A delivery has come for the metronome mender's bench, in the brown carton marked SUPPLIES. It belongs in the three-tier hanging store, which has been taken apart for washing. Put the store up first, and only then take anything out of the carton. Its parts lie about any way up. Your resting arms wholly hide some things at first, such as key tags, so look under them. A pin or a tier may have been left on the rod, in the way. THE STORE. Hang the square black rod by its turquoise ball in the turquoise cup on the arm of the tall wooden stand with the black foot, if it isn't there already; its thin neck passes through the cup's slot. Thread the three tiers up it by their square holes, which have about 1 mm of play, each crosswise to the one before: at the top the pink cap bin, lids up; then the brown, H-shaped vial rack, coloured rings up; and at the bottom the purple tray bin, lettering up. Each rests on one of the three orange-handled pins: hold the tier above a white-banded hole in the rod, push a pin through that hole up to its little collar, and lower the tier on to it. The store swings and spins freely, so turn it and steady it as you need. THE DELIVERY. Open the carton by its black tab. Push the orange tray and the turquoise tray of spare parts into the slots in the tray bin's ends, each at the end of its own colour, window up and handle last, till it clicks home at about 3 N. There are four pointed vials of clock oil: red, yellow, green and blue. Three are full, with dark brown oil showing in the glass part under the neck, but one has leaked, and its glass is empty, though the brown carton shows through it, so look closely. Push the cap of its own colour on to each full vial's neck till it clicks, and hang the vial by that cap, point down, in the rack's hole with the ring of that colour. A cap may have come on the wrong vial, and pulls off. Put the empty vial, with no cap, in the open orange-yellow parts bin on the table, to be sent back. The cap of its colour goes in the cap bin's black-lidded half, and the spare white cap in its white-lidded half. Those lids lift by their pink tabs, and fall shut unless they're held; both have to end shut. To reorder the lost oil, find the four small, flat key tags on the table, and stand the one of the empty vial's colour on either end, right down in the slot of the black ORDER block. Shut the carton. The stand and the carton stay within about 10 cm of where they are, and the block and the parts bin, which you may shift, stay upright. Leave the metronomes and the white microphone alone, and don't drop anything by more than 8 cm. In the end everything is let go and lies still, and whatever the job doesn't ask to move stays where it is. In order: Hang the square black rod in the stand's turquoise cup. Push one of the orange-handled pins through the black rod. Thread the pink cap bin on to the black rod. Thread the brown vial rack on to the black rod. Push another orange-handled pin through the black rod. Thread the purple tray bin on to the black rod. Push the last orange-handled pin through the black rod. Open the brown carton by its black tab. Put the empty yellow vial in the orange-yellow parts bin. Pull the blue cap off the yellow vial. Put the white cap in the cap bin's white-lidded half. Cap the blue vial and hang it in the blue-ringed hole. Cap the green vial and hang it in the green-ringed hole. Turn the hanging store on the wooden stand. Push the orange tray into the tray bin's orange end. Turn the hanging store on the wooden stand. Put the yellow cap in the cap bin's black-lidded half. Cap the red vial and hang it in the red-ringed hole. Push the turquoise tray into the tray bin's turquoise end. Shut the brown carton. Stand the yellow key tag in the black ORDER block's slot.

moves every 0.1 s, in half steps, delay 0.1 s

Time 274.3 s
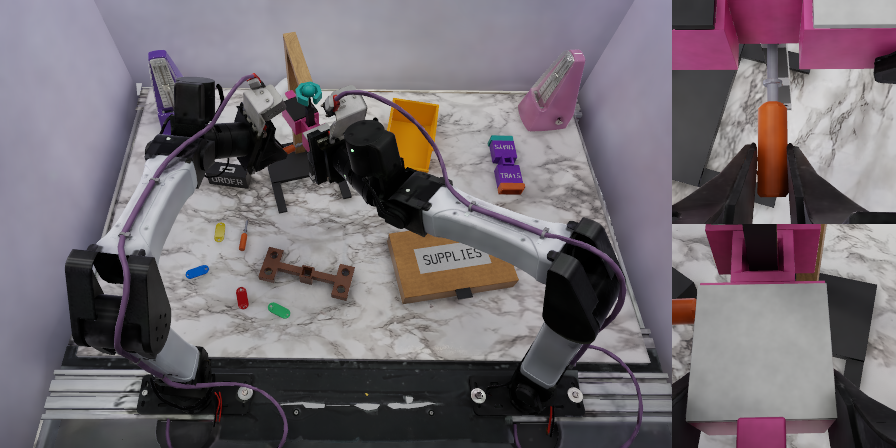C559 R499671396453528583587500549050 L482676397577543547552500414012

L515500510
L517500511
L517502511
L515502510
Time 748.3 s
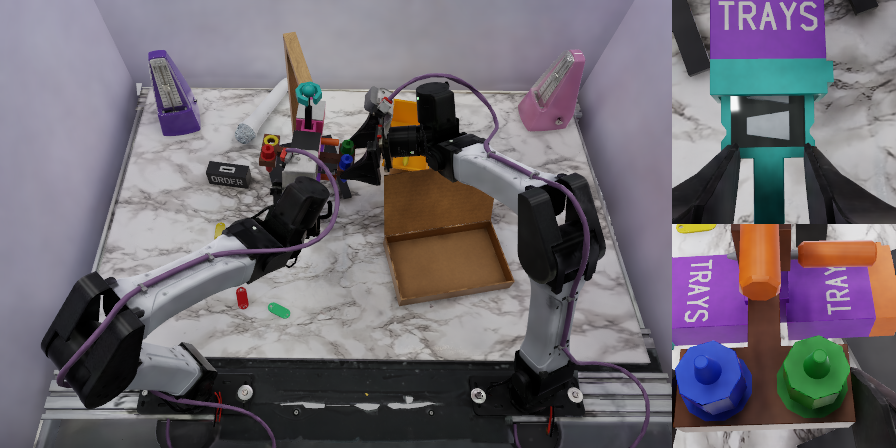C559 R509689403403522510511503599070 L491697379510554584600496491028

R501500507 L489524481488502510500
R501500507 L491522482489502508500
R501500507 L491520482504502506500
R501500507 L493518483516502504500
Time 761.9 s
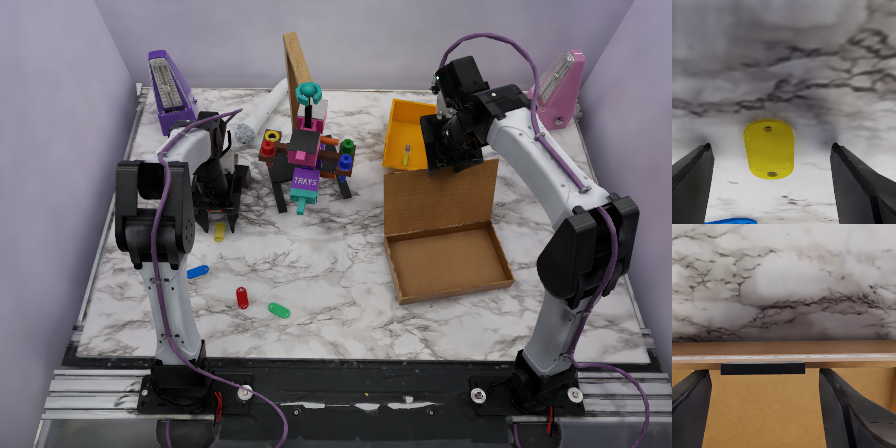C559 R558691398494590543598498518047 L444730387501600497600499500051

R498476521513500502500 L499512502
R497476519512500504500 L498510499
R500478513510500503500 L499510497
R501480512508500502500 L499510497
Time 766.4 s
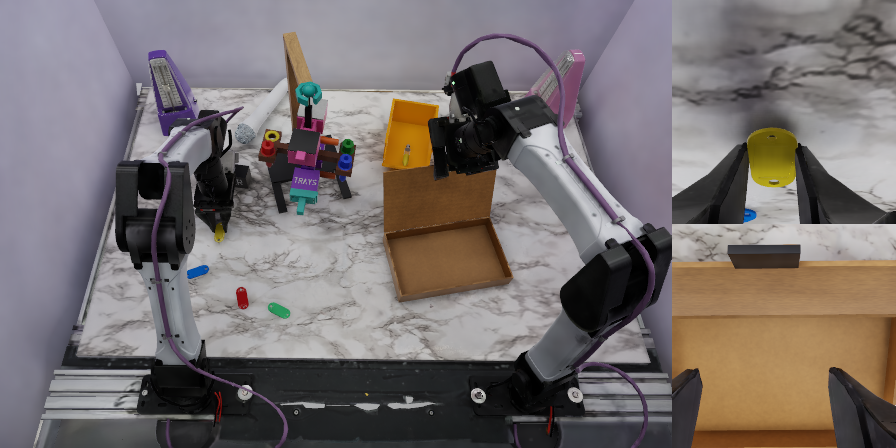C559 R560682391491586549598499518055 L444729386501600496600499500020

R493504532492498498500 L500446509507500499490
R496514525491498496500 L500448509507500499490
R497518519489498495500 L501448512507500499490
R497516519491500496500 L500448513509500500490
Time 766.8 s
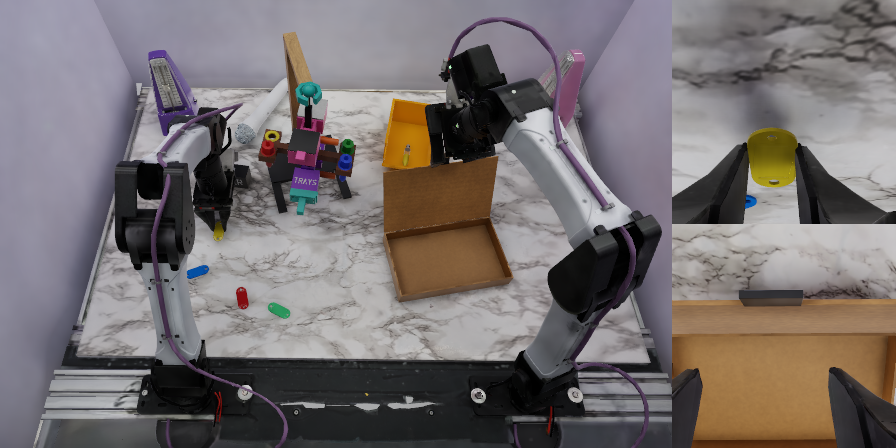C559 R558679396491587549598499518055 L444727386501600494600499500020

R497514519491500496500 L501450512509500500490
R497514519493500496500 L499450511509500500490
R499516515493500496500 L499452511509500500490
R502520510493500496500 L500454513509500500490
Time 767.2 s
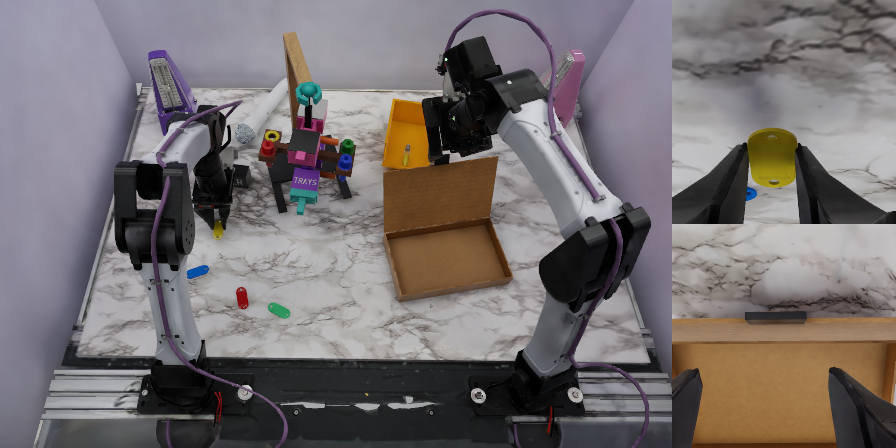C559 R557678398492587549598499518055 L444725386501600495600499500020

R503520508493500496500 L500456513509500500490
R504520506493500496500 L500458513509500500490
R503518508493500496500 L501460512509500500490
R504520506495500497500 L501460512509500500490
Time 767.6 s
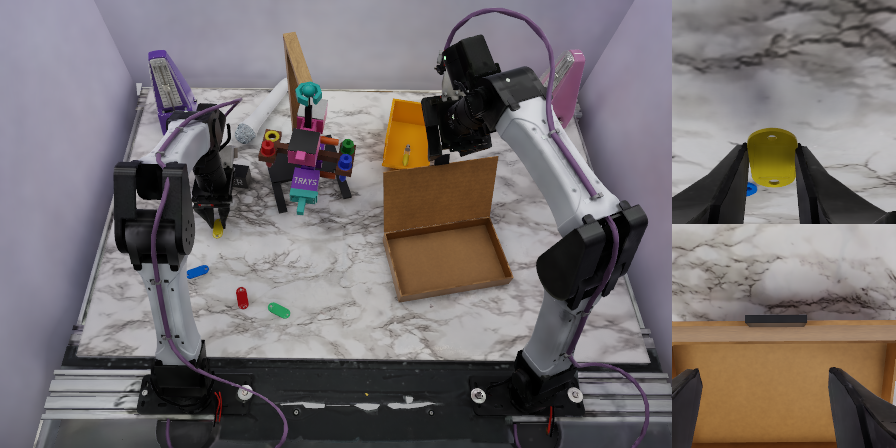C559 R557678398492587548598499518055 L444725386501600495600499500020

R502520505495500497500 L501464512509500500490
R503518504 L501474507507500499490
R501514503 L499490502
R501510503 L499504497
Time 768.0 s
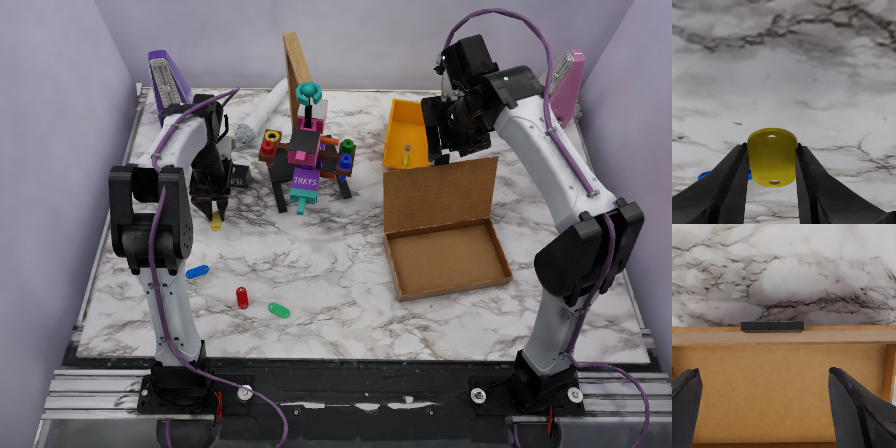C559 R557680399493588546598499518055 L444719387501600499600499500020

L499508497
L499508497
L501508498
L501508498
L499508497
L499508497
L499508497
L499508497
L498508499
L498508499
L498508499
L498508499
L500506500
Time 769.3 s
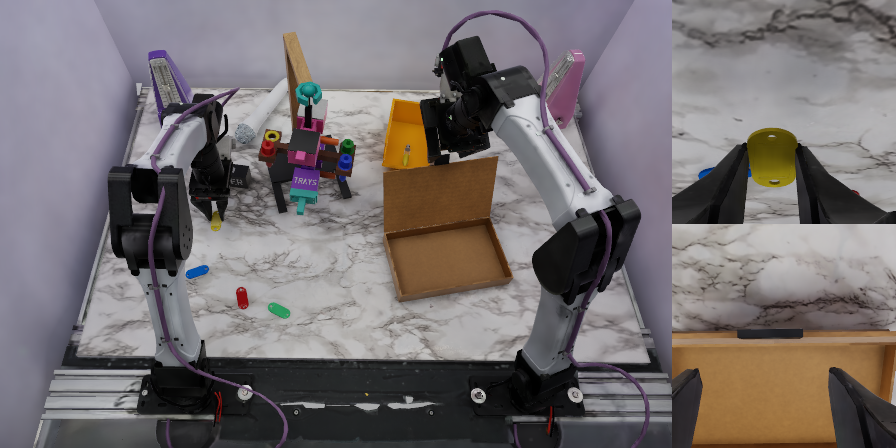C559 R558681399493589545598498518055 L444719387501600499600499500020

L500506500
L500506500
L499504502
hold
hold
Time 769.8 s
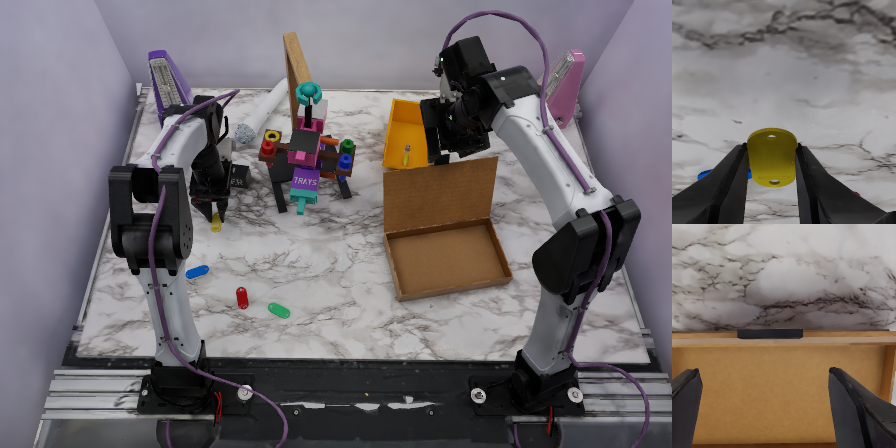C559 R558681399493589545598498518055 L444720387501600498600499500020

hold
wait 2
R500506509504500502491
R498514517505500503491
R500518522505500503493
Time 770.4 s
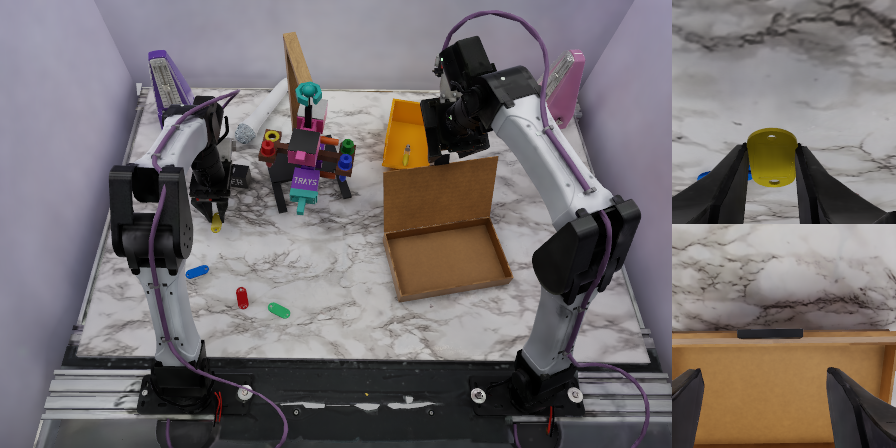C559 R558681400493589545598498518051 L444720387501600498600499500020

R498524521505500503500
R496522518505500503500
R494526513
R495524511
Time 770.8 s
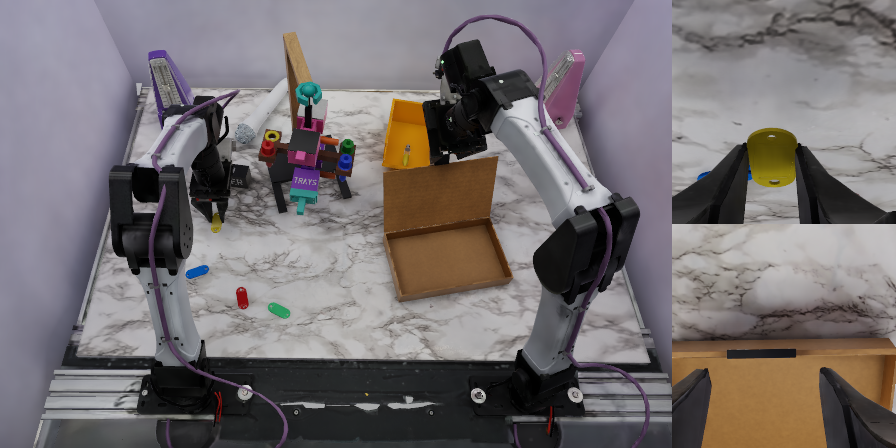C559 R558684401493589546598498518047 L444720387501600498600499500020

R495520511505500503500
R495514511507500504500
R495506511507500504500
R496498509507500504500
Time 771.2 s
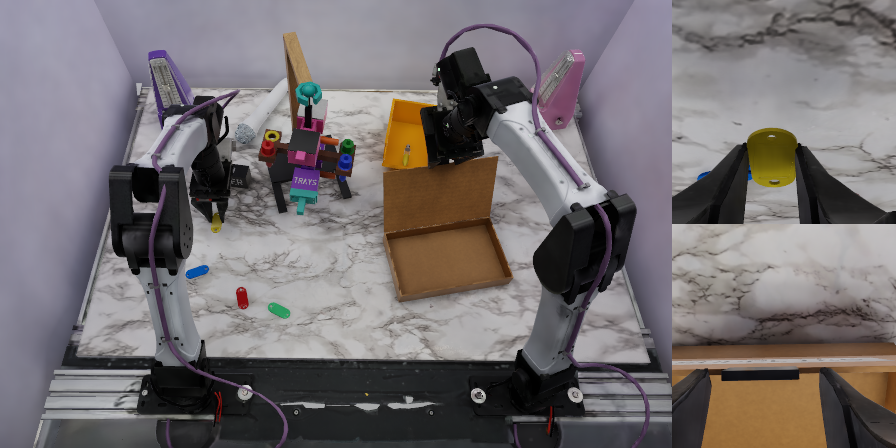C559 R558688401494589545598498518047 L444720387501600498600499500020

R496496509507500504500
R496496509507500504500
R496496509507500504500
R496496509507500504500
R496496507507500504500
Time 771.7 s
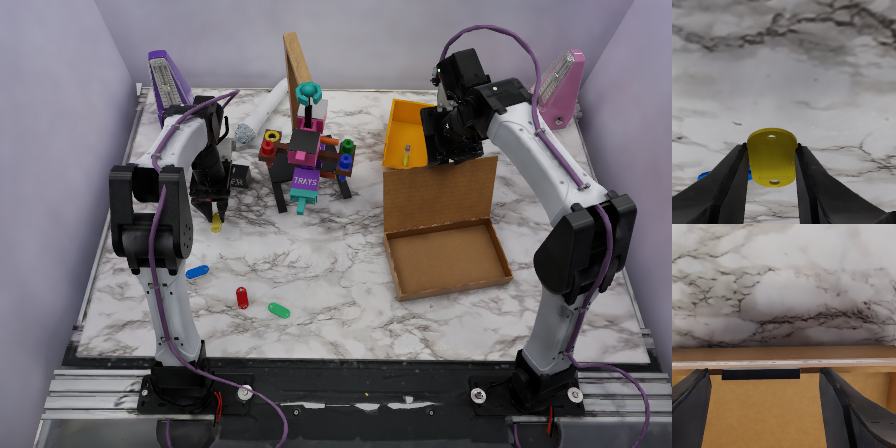C559 R558688401493589545598498518047 L444720387501600498600499500020

R496496507505500503500
R496496507
R497498505
R498498504
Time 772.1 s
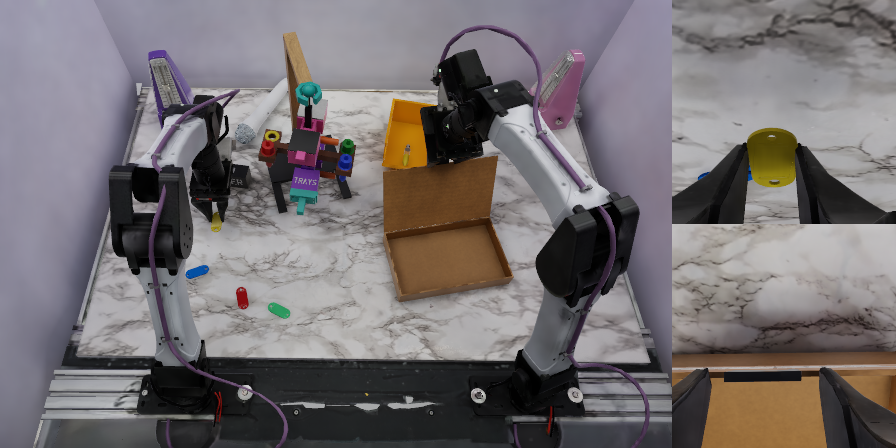C559 R558688402493588547598499518047 L444720387501600498600499500020

hold
hold
hold
R500500500500500500477
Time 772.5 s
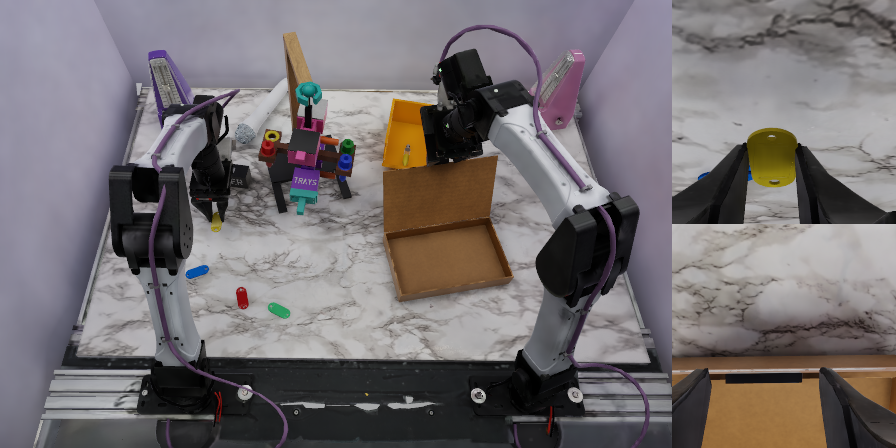C559 R558688402492588548598499518047 L444720387501600498600499500020

R500500500500500500477
R500500500500500500484
R500502496498500499495
R500502496498500499495
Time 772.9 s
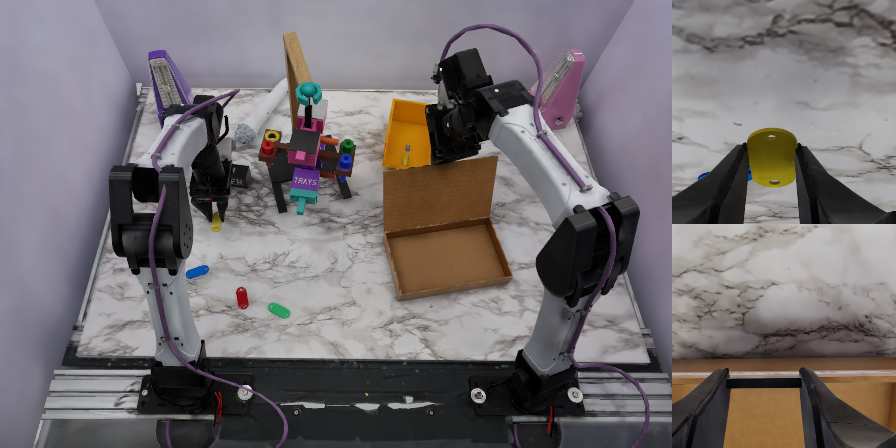C559 R558688403492587549598499518030 L444720387501600499600499500020

R500502496498500499495
R500502496498500499505
R500502496
R500502496
R502502496
R502502496
R502502496
R502502496
R502502496
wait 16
R502496483501500498500 L499482502514502498490
R500492469504502497500 L498464504530502497490
R506488456 L496442507547504496490
R508486448504504497500 L498420513556504495490
R507486445505502498500 L497416523563504494490
R510484445507502499500 L497428528562504493490
